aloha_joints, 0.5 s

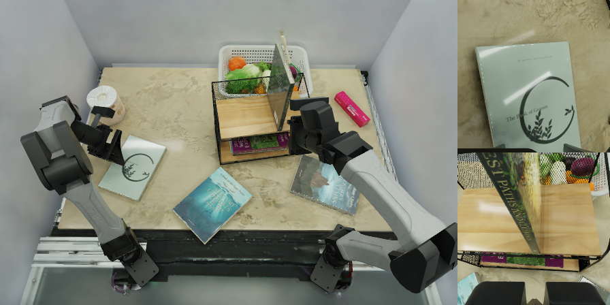R joints -28 68 63 -40 6 16, 276 -160 208, 67 25 -70, 22 -97 -13, 0. L joints 74 114 84 -72 31 55, 285 395 67, 8 -54 -84, -42 -78 46, 69. Camera -158 14 939, 49 0 -87, 1 -100 1
[1.287, 1.987, 1.458, -1.258, 0.540, 0.967, 0.93, -0.484, 1.179, 1.101, -0.703, 0.108, 0.287, 0.00]

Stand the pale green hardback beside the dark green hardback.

[1.382, 2.102, 1.580, -1.340, 0.680, 1.197, 0.92, -0.160, 1.371, 1.154, -0.586, 0.173, 0.573, 0.00]
